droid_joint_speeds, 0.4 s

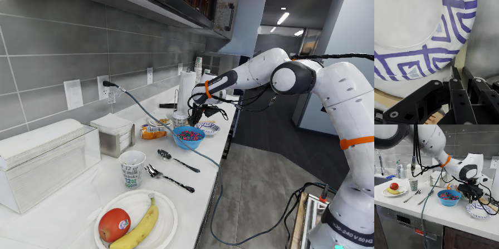R joints -13 42 -5 -84 10 137 -25, 744 -208 27, 21 0 -98, -4 100 0, 10. Camera 202 643 491, 51 -76 -40, -79 -60 11

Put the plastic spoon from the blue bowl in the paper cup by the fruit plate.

[-0.09, -0.33, -0.02, 0.09, 0.00, -0.52, -0.11, 1.00]
